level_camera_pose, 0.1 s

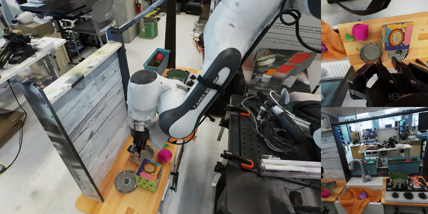R -73 601 424, -9 100 3, -42 -1 -91, 36. Camera 883, 0 66 75, 100 -1 0
R482650356491600503458499409036

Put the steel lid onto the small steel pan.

R474654350492600503458500409036
